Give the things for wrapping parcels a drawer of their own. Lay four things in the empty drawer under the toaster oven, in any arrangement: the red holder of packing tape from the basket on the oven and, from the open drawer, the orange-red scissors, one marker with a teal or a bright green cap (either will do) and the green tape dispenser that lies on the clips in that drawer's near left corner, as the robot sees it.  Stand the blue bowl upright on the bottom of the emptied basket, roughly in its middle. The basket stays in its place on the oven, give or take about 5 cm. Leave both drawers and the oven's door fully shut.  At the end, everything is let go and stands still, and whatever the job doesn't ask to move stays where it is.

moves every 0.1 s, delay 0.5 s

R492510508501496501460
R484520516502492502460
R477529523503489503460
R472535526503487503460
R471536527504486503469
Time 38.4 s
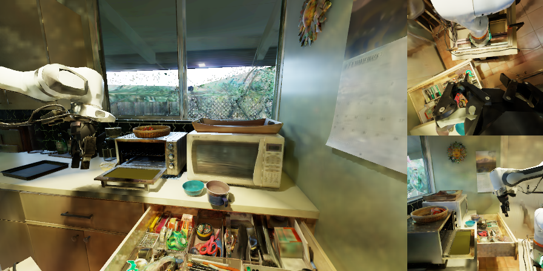C511 R396555369499595467418518554086e349485282

R471536527504485504479
R471535526504485504489
R471535526504485504500
R471536527505485504500
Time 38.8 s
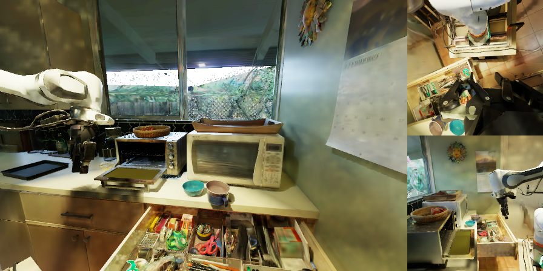C511 R390562374500595469413515547049e351484284

R471536527505485505500
R471536527504485505500
R471536526504485505500
R471536527504485505500
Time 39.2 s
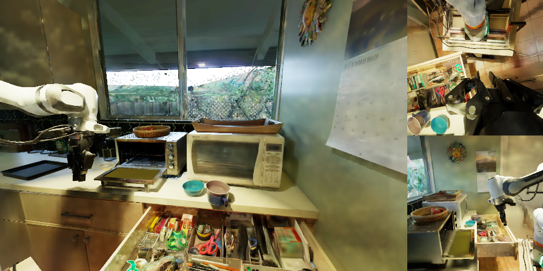C511 R383570381502596472407512536033e354482286

R470535527504485505500
R470535527504485504500
R470535527504485504500
R469535526504485504500
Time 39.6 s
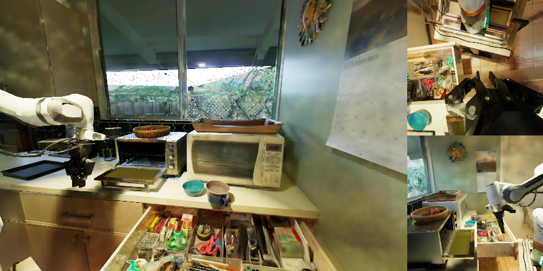C511 R375581390502597477402507521033e357480292

R469535526503485504500
R468535526503485503500
R467535526503484502500
R466534526504483500500
